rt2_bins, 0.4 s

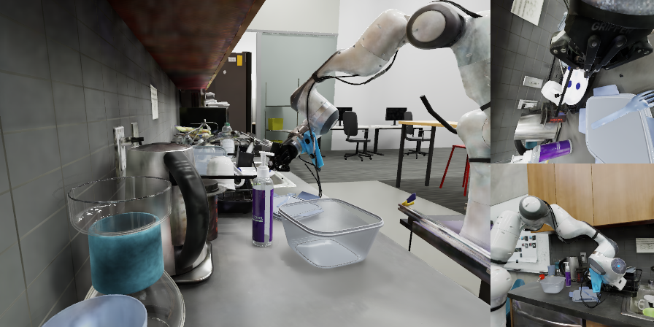R 586 -236 100, 70 51 -50, -38 -32 -87, 3. Camera 701 722 304, -4 -98 -19, -100 4 0

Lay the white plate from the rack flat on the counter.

0 67 133 134 131 133 127 254
